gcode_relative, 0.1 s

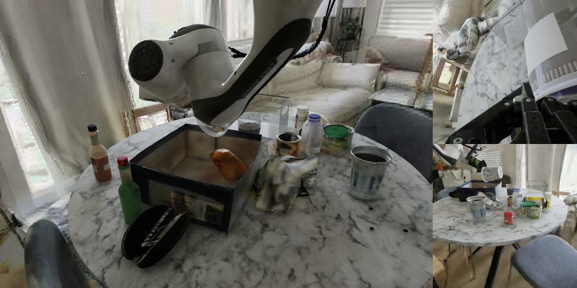R 773 56 225, 55 -67 -50, -77 -17 -62, 6. Camera 116 499 485, 72 -54 -44, -61 -79 -3

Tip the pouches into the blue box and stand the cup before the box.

G91 G1 X-1.0 Y1.7 Z-1.0 A-1.3 B-0.6 C0.8 S0.0
